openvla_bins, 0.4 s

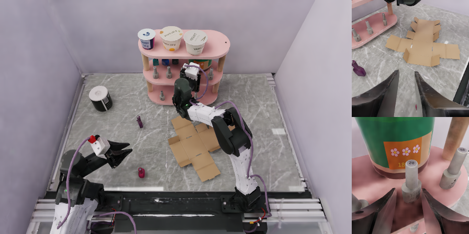R 93 -195 1020, 44 -78 45, 90 36 -25, 41. L -182 114 808, 82 -48 32, 58 68 -45, 25. Camera 966, 0 -54 -84

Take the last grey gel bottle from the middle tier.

129 128 128 128 127 128 0 128 128 128 128 128 128 76
